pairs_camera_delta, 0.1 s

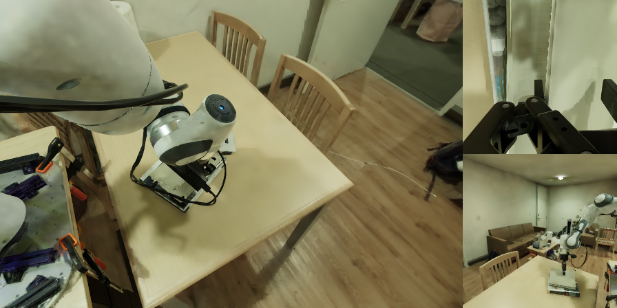R -135 39 764, -34 38 86, -76 -65 -1, 56. Camera 722, 1 -61 -79

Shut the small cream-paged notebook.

position x=+22 y=+10 z=+10 rotation rx=+0.7 ry=-0.7 rz=+1.2 grip=-1
